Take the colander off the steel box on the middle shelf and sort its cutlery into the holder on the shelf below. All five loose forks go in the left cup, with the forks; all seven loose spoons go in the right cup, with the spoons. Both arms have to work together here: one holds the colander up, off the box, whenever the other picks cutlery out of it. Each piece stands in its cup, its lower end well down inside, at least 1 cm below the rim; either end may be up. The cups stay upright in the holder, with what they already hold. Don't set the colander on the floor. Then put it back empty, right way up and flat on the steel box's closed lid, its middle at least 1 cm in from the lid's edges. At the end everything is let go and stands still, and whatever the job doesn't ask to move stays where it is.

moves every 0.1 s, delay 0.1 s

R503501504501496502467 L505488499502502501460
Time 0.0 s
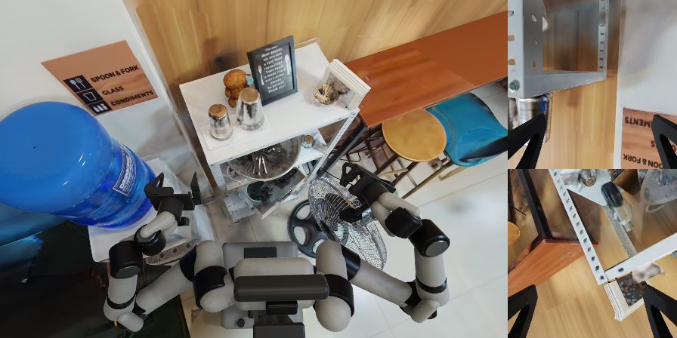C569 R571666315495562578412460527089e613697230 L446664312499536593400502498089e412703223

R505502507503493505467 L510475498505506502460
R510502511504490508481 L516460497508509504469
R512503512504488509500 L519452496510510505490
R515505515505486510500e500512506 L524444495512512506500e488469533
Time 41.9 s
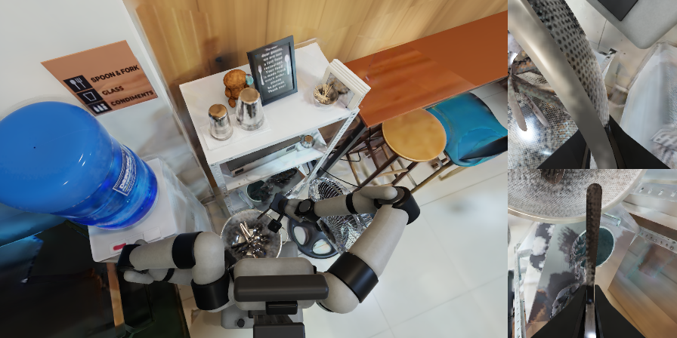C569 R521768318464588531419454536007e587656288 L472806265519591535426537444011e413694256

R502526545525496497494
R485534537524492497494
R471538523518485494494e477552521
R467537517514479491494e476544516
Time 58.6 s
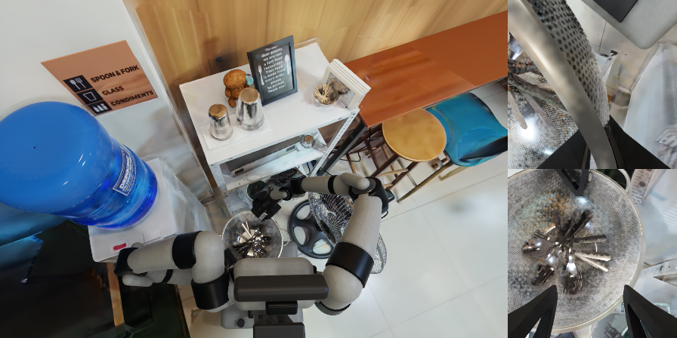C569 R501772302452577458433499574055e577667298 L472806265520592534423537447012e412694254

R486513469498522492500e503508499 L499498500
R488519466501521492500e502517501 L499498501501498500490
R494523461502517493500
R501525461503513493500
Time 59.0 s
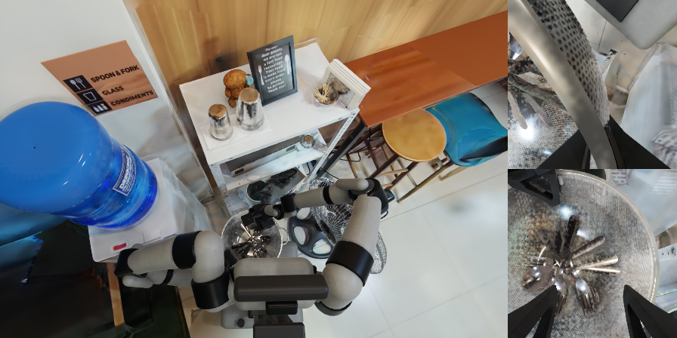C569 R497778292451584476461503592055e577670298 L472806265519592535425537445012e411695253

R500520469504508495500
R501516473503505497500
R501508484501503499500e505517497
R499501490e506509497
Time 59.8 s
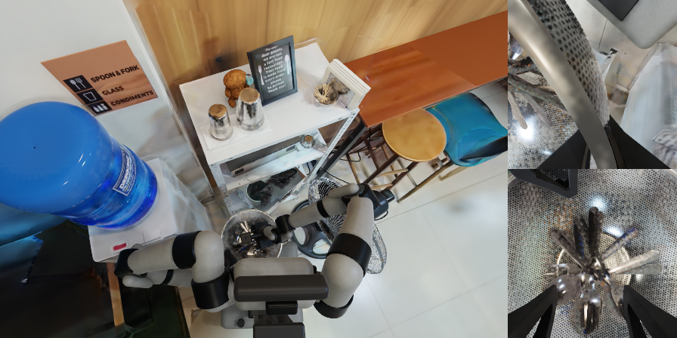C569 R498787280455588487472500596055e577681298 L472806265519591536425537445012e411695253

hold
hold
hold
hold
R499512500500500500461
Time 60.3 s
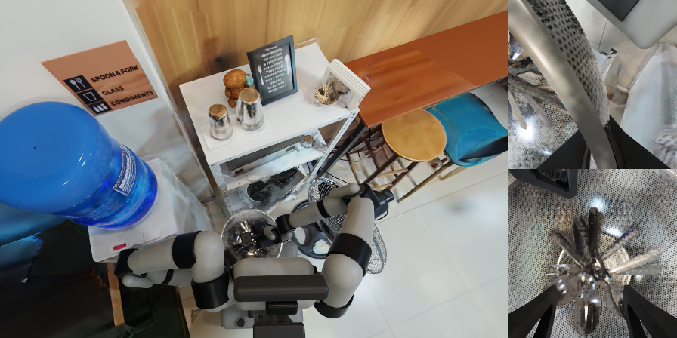C569 R498787280455588486472500596055e577683298 L472806265519591536426537445012e411695253

R497525499500501500461
R497535499500501500476
R492535495
R494529497e498532493
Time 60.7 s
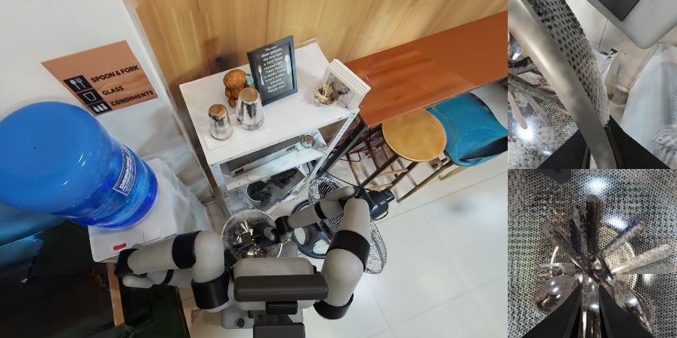C569 R499797280456589487473501596014e576689297 L472806265519591536426537445012e411695253

R495523497e501527492
R498513496
R503508498
R501502499
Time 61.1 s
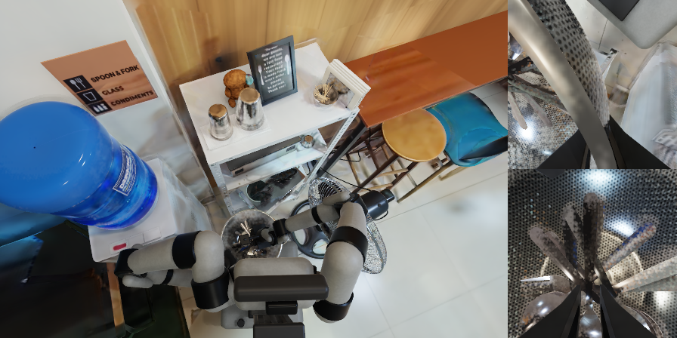C569 R496803280454588487473500596015e575697295 L472806265519591536426537445012e411695253

R501502499
R501502499
R501502499
R501502499
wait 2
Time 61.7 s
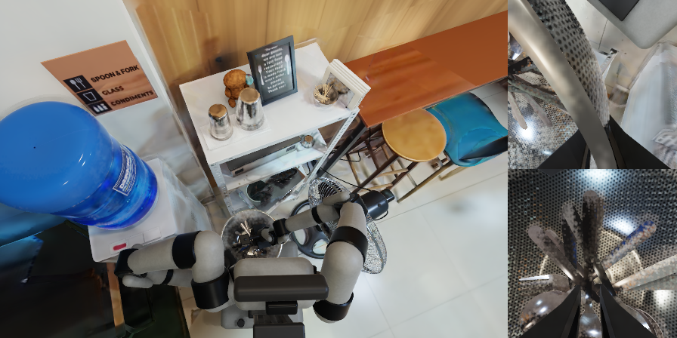C569 R496804280454588487473500596015e575697295 L472806265519591536426537445012e411695253

hold
R501503499
R501505498
R500507498
R499507499
R498506499
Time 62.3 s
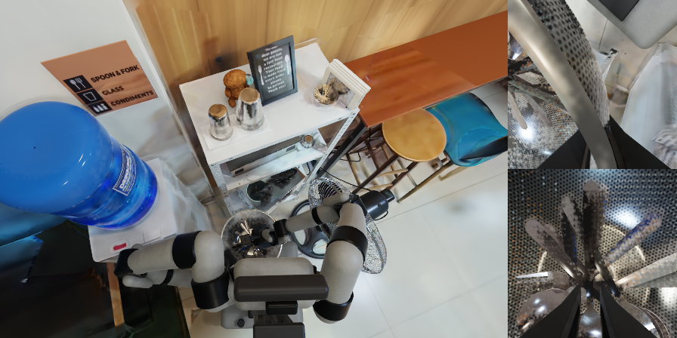C569 R498806280455588488474500596015e575699295 L472806265519591536426537445012e411695253

R497505499
R498504499e503507496
R500503500e504506496
R501502498499501499484 L503499502
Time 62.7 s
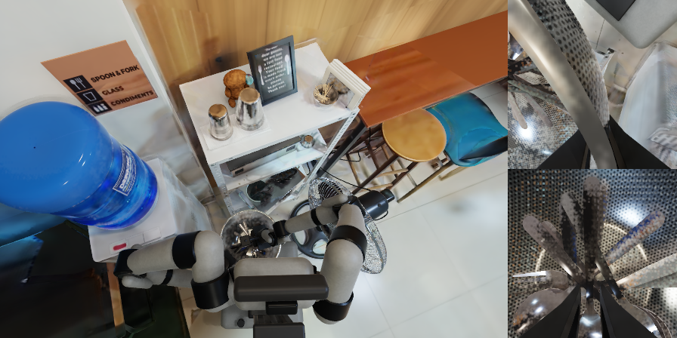C569 R496808280454588487472499596016e575701294 L471806264518592535426536444012e411694253

R502501498499501499484 L504499502
R502501497499500499494 L503499502
R502501497499500499495 L503499502
R501501498499500500495 L503499502
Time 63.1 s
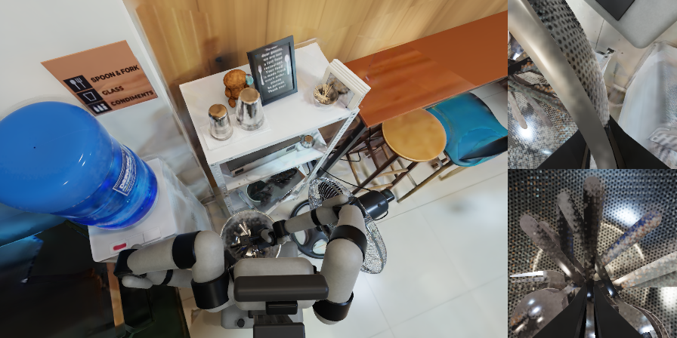C569 R496808280454588488473499596005e575701294 L471806264518592535426536444012e411695253

R501496498 L502499502
R500491498 L502499502
R499486501
R498483501
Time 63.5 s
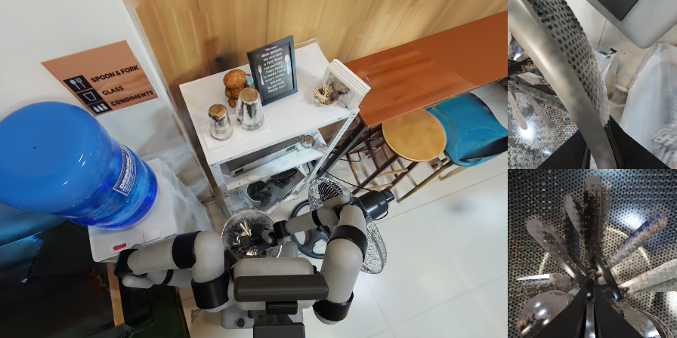C569 R496807279454588487473501596005e576701293 L472806265519591536425537445012e411695253

R499488504 L498501498
R501495504 L497502497
R502498503 L496502497
R501498503 L496502497
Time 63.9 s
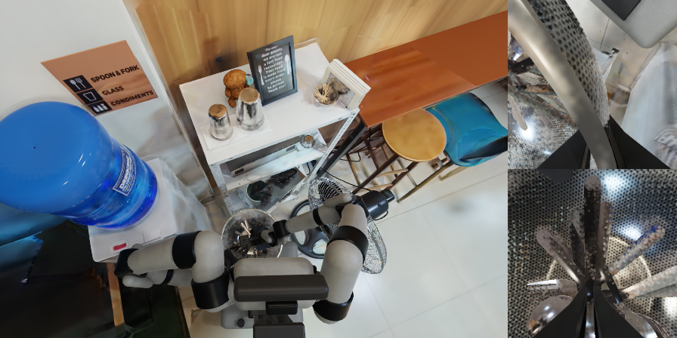C569 R496803278453587486473501596005e577699294 L473805266520591536426538445012e411695253

R501498503 L496502497
R501498504 L496502497
R500498502 L497502497
L498501498
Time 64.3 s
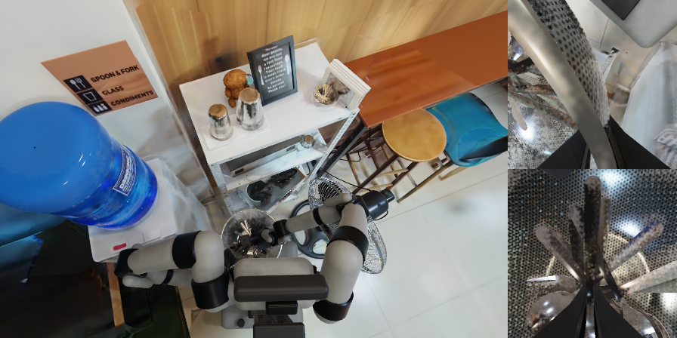C569 R496803279454588486473501596005e577698294 L472806266520591536426538445012e411695253

hold
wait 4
R501489502
R502477504502499501495
R507469512505497503495
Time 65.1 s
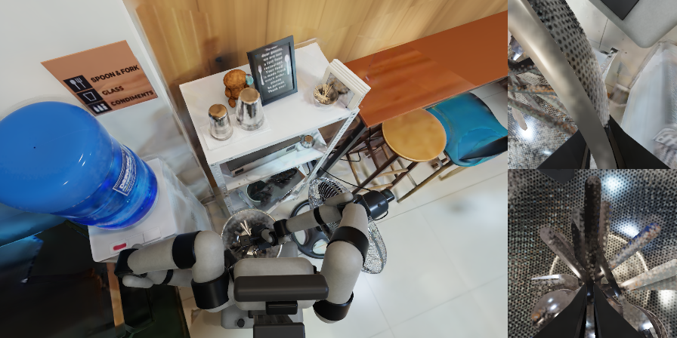C569 R496800279453587486472500596005e578695294 L472806265519591536426538445012e411695253

R514467517507496504495
R520465526511494505495
R522464532513492506495
R527466542516490504495e523459485
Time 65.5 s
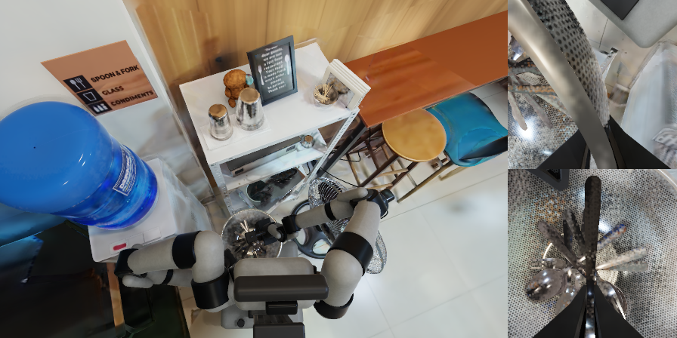C569 R501786286447585492466488593005e584681294 L472806265519591536426538445012e411695253

R530469548519489502495e522462482
R531477553520490498495
R528483559522491495495
R527494562523492490495
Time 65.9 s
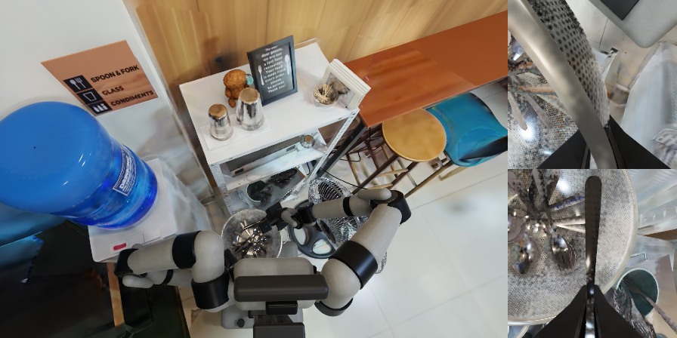C569 R512776304446584505453465581005e590667289 L472806265519591536426538445012e411695253

R525501560523494488495
R519510558524495486495e491510510
R511517552523496486495e488520514
R503529542521497487495
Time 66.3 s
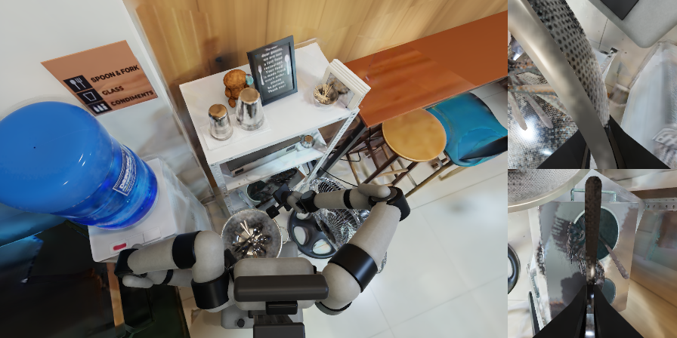C569 R523777333463586536439448560005e586667292 L472806265519591536426538445012e411695253

R496538533521495488495
R488535526519490488495
R485528521517486488495
R483513524516482489495e481522508
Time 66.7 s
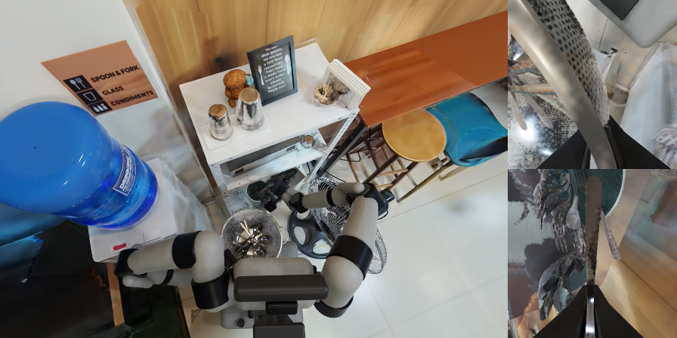C569 R523789344472579554426446540005e578678297 L472806265519591536426538445012e411695253

R485505524514480489495e485514505
R489506519512482488495
R485505517513481488495
R481508508512482488495
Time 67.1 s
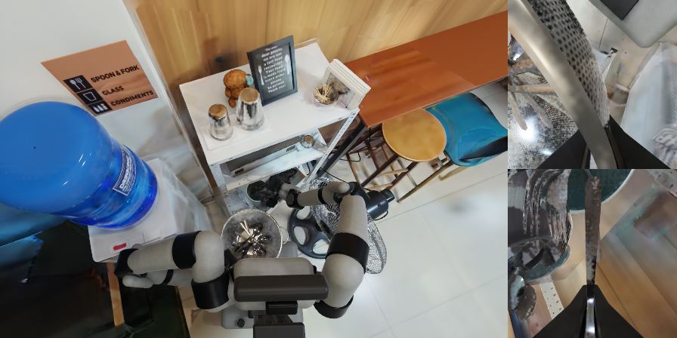C569 R519791354468571562412454507005e571684300 L472806265519591536426538445012e411695253

R480510505512484489495e488518501
R478515497511486491495e493524498
R481519493509490493495
R481519491508492494495
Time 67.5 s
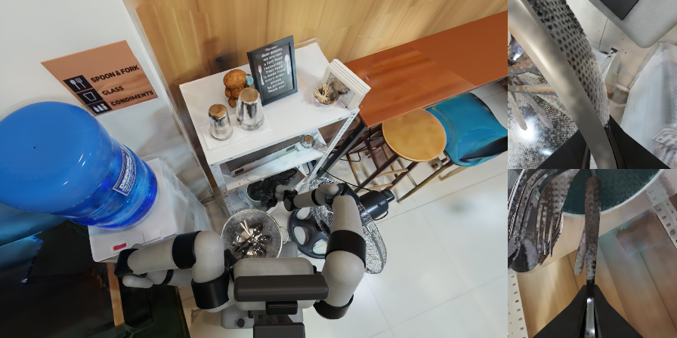C569 R512796355464565566407468480005e565690300 L472806265519591536426538445012e411695253

R479518489508493495495
R482516489506495496495e496524494
R485513490505496497495e502521493
R493509495502499499537
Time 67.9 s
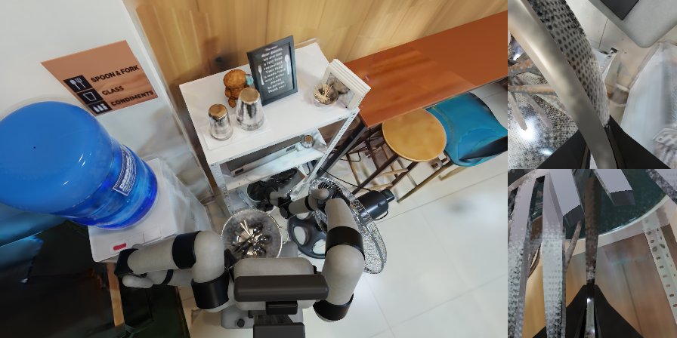C569 R503802350460560569409477467005e562698299 L472806265519591536426538445012e411695253

R503506499500501499537
R502502502500500499529
R502501502501500500509e505504498
R501501502e505504498
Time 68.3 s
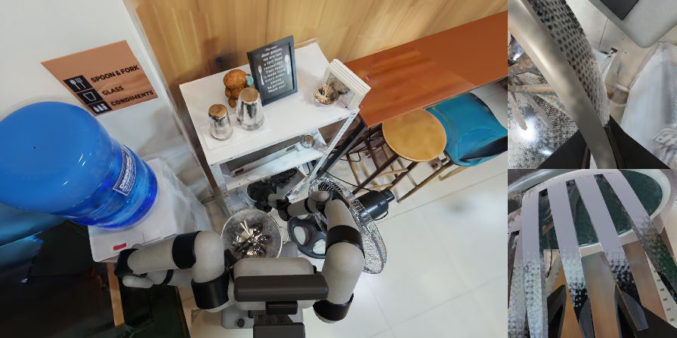C569 R504803350460560569408478466040e562700298 L472806265519591536426538445012e411695253

R503503500
R501503498
hold
hold
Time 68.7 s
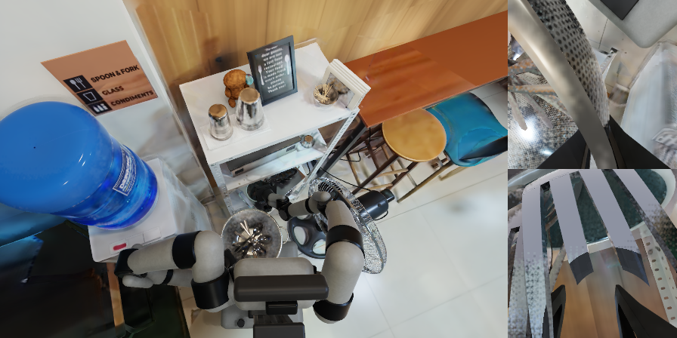C569 R504803350460560570408478467041e563701297 L472806265519591536426538445012e411695253

hold
hold
hold
R501493503497498500500
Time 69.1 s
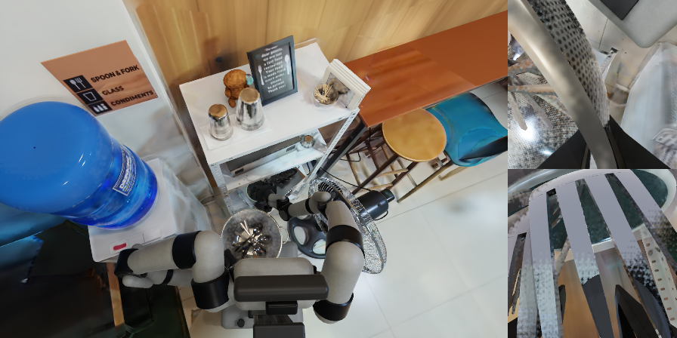C569 R504803350460560570408478467041e563700298 L472806265519591536426538445012e411695253

R501486504494495499500
R503478505491493500500
R505473509489493501500e517467505
R508477499483494501500e520468502
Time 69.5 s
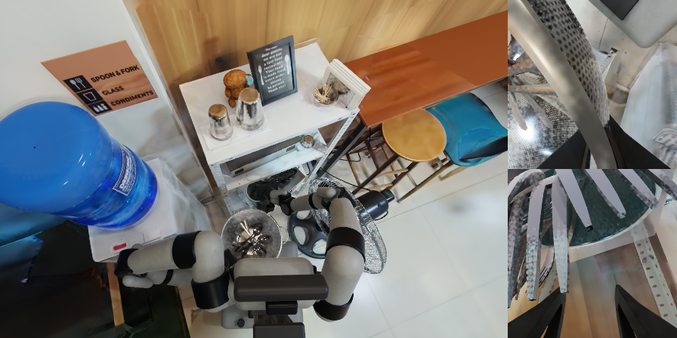C569 R505800349457568559410475463041e566694299 L472806265519591536426538445012e411695253

R512481490480495501500
R512486481477499501500
R510487477475502501500
R505489471474504501515
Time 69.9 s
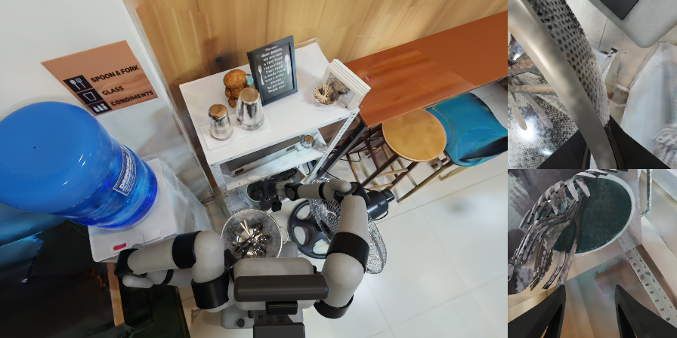C569 R511795343456584533411466469041e572683300 L472806265519591536426538445012e411695253

R504491470475506501515
R501491468475509500509
R500491468475510499500
R495488468476511499500
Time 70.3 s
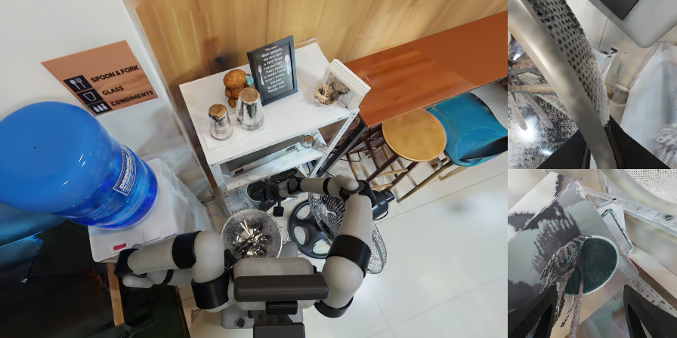C569 R513792328460592500408460497055e575678299 L472806265519591536426538445012e411695253

R493485470477513498500
R488483469478514497500
R485481470478514497500
R482481468479515497500
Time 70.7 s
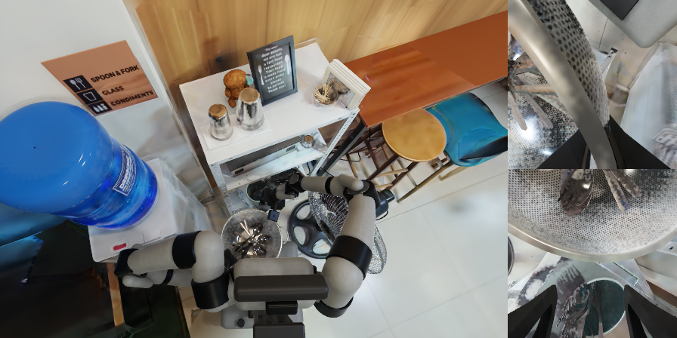C569 R511788316463591479408468524055e576676299 L472806265519591536426538445012e411695253

R481482468480517496500
R479488465483518494500
R480494464485518492500
R481503463489516492500
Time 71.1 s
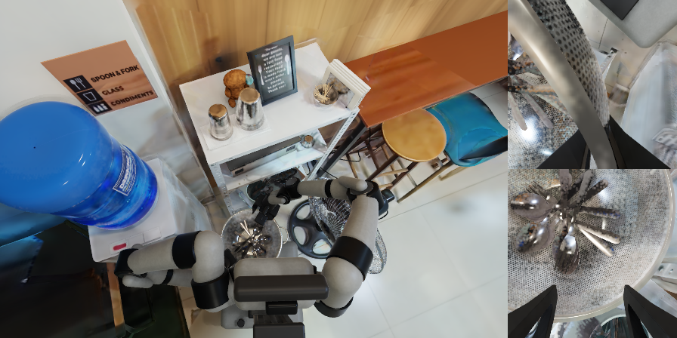C569 R503782303462586465417485553055e578675298 L472806265519591536426538445012e411695253

R484512462492514492500
R486515468496510494500
R485515470498507497500
R492509483499504498500e498513500
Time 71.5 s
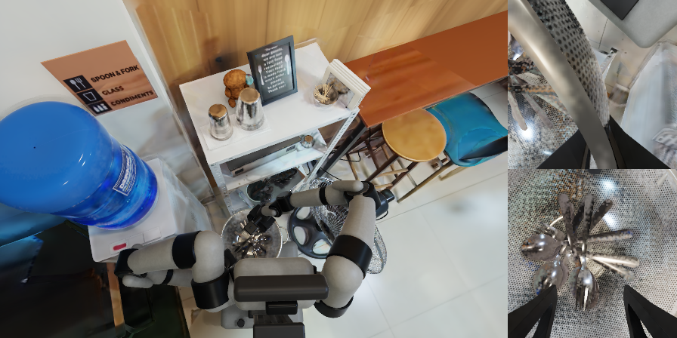C569 R499786292466587465427499569055e577678298 L472806265519591536426538445012e411695253

R496502491
R498500496
R498499499
R498499499
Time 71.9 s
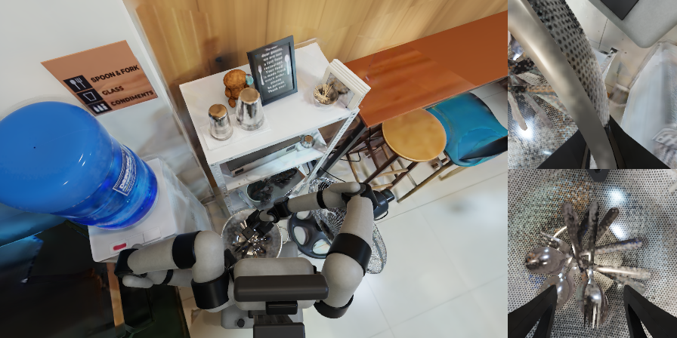C569 R498788288466587465429501570055e576681298 L472806265519591536426538445012e411695253

R498499499
R498499499
hold
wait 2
R497511498500500501463
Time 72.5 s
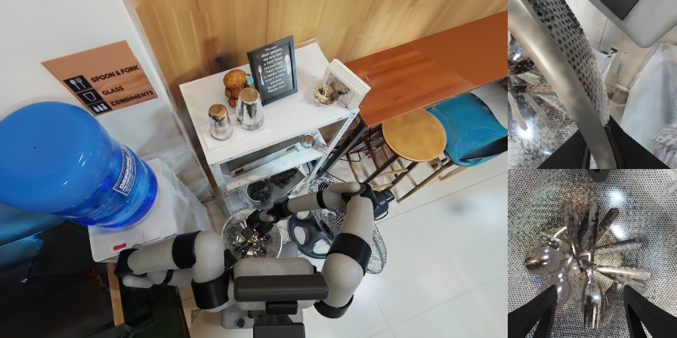C569 R498788288466587465429501570055e576682298 L472806265519591536426538445012e411695253

R495522495500501500463
R496532494500502500477
R494533494
R497529496
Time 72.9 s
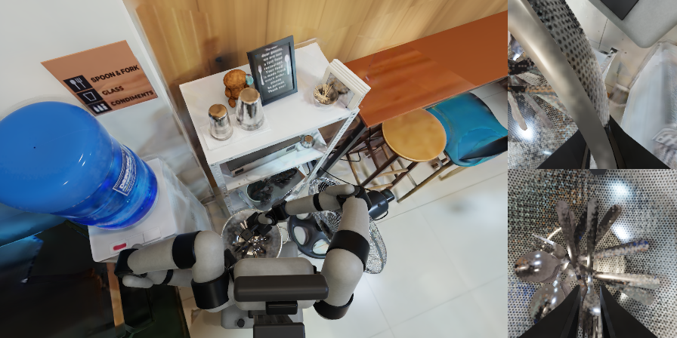C569 R497797286466588466430501571017e574688298 L472806265519591536426538445012e411695253

R497522496
R497511498
R498504499
hold
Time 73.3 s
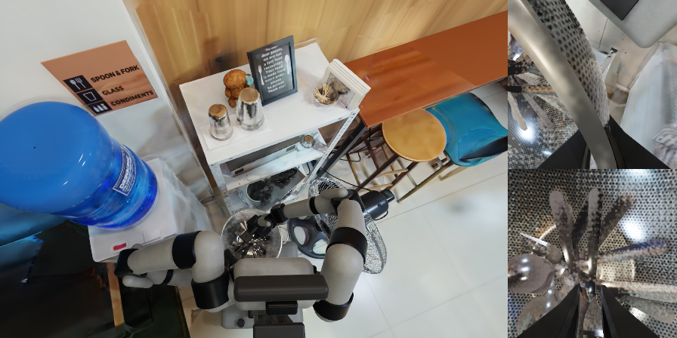C569 R496804285466587465430501571017e572695298 L472806265519591536426538445012e411695253

hold
hold
hold
hold
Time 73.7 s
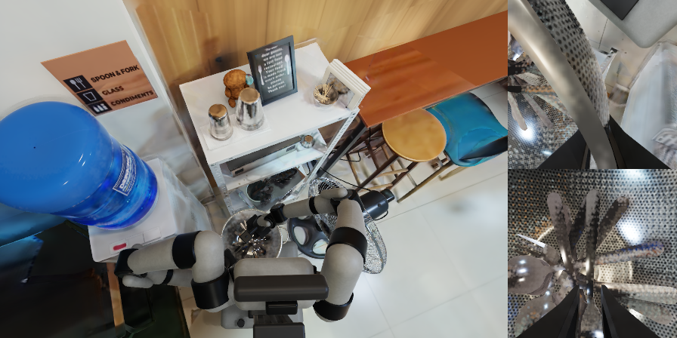C569 R496804285466587466430501571017e572695298 L472806265519591536426538445012e411695253

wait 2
R501502500
R501505500
R500508500
R499508499
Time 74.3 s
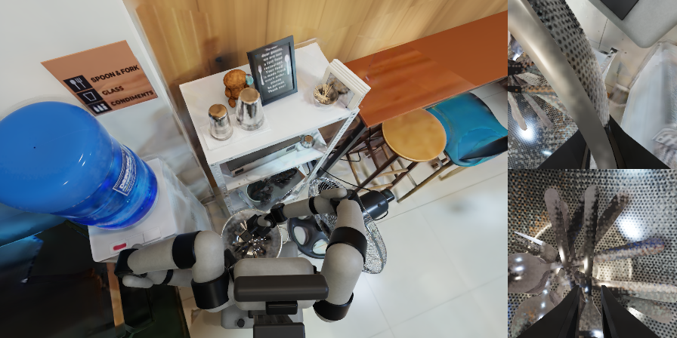C569 R496805286466588466430500571017e571695298 L472806265519591536426538445012e411695253

R499507498
R500506498
R500505499
R502504500
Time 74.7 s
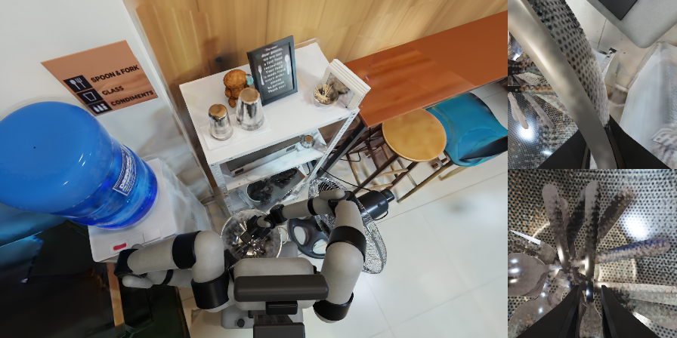C569 R495808285465587465430500571017e571697297 L471806265519592535426537444012e411695253

R503503500500501499482
R503503500500501499482 L501499501
R503503501500501499493 L502499501
R502502501500500499493 L502499501
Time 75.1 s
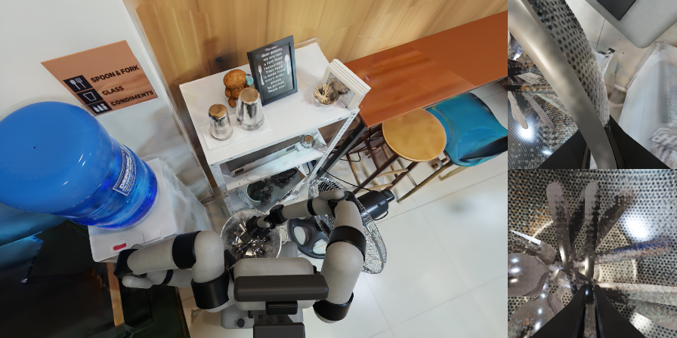C569 R495808285465587465430500571007e570698297 L471806264518592535426536444012e411695253

R503502501500500499493 L502499502
R503497501 L502499501
R502492501 L502499502
R500486501 L502499502
R499481500 L502500501
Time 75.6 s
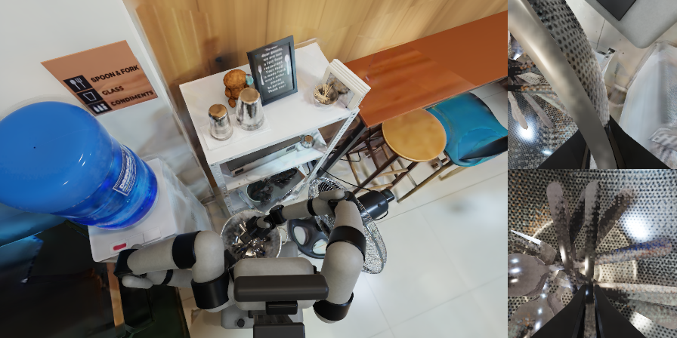C569 R495807285465587466430500571007e571697297 L472806265519592536426537444012e411695253

R499486501 L499501500
R499493500 L498501499
R500496499 L498501500
R499496499 L498501500
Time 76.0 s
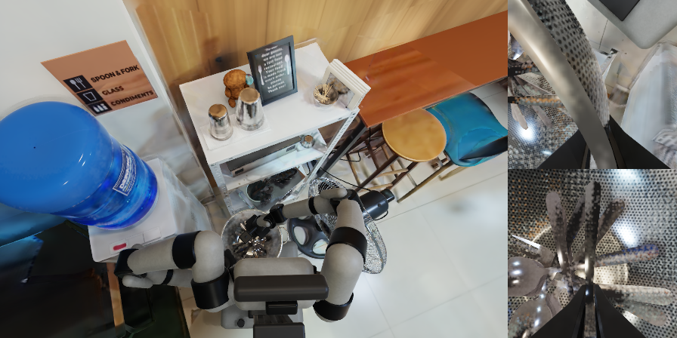C569 R495804285465587466430499571007e571695298 L472806265520591536426538445012e411695253

R499496499 L498501499
R499496498 L498501499
R500497498 L498501499
R499498499 L498501499
L498501499
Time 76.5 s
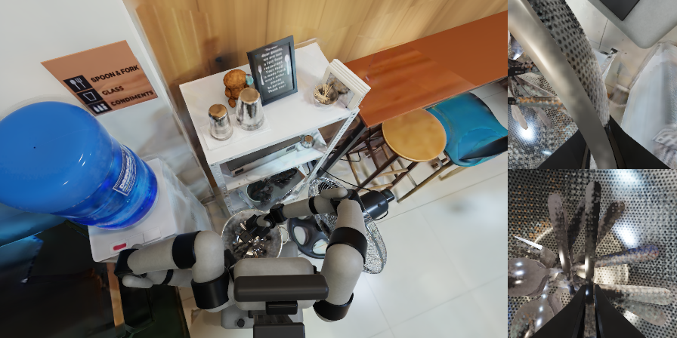C569 R495803285465587466430500571007e572694298 L472806265519591536426538445012e411695253

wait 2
R500488501501500501493
R501477503502501501493
R504468511506501501493
R507466517510502501493
R511463526515503502493
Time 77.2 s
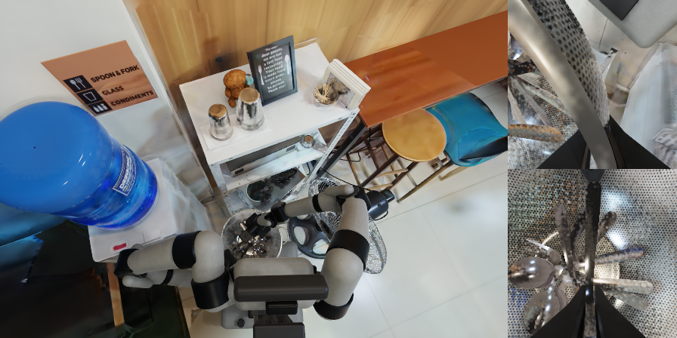C569 R495793287463588469430496571007e575686298 L472806265519591536426538445012e411695253

R514461531518504502493
R522463541522504501493
R526465549526504502493
R533475554527505500493
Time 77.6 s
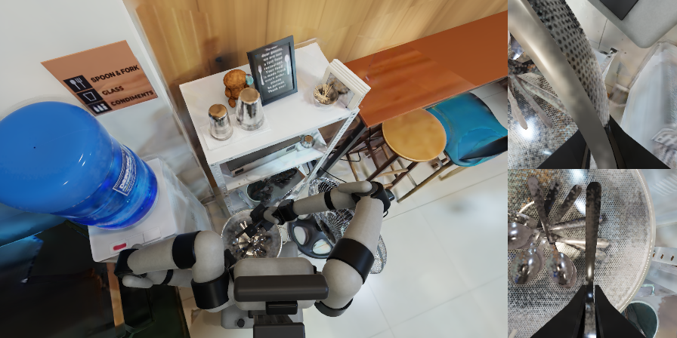C569 R500777299459591494434474571007e581671296 L472806265519591536426537445012e411695253

R537484555526505499493
R537497555526503498493
R536506555526502497493
R528523550524497494493e499526505
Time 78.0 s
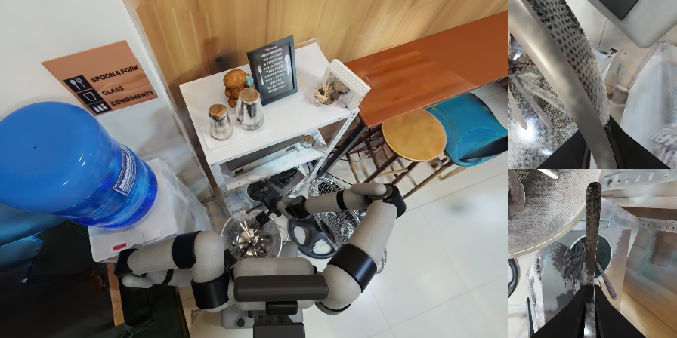C569 R513772322459586530438450560007e585665292 L472806265519591536426537445012e411695253

R516537541522491492493e492540511
R501546533517487489493
R487543533513484486493
R480534534509484483493
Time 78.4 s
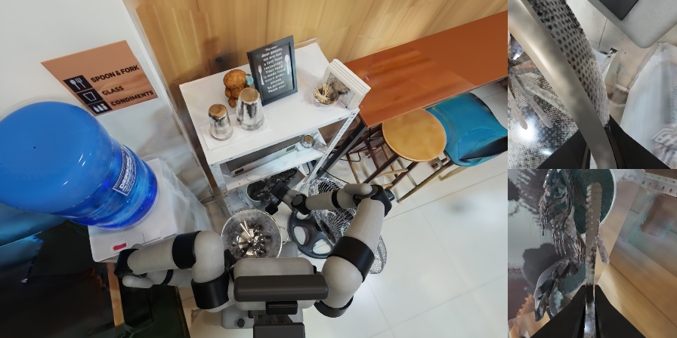C569 R521786342466579551425445536007e580676296 L472806265519591536426537445012e411695253

R480528533506485480493
R476524522504487480493
R472523514505489481493e467523507
R470524502505490484493e473527502
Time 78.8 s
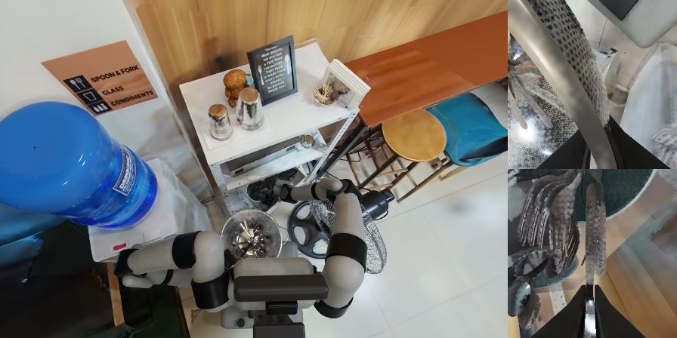C569 R515797356483581555405471513007e563685302 L472806265519591536426537445012e411695253

R473526494504493487493
R474521493505494489493
R476519491506495491493
R479515491505496493493
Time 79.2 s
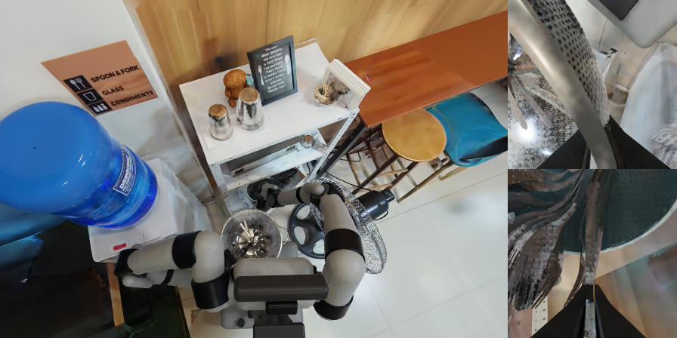C569 R507805354492580559401485506007e555693302 L472806265519591536426537445012e411695253

R482512492503496495493e494520494
R488506496502497498536e503514496
R496505496500499500536
R504504498500500499527
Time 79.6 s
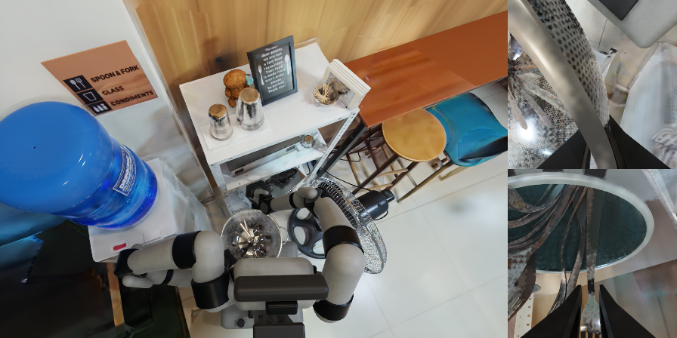C569 R501808352493578562400491501024e552699300 L472806265519591536426537445012e411695253

R502503499500500500508
R499502499
R499502498
hold
